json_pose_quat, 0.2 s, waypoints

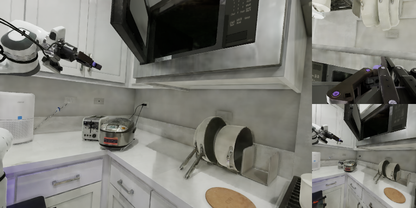R 339 -11 518, 81 -48 -35, 48 87 -9, 0. Camera 56 -704 389, 69 72 -3, 72 -69 8
{"arm": {"position": [0.339, -0.011, 0.518], "rotation": [0.543, 0.177, 0.801, -0.178], "gripper": 0.000}}

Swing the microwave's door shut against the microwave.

{"arm": {"position": [0.348, -0.088, 0.618], "rotation": [0.661, 0.193, 0.693, -0.214]}}
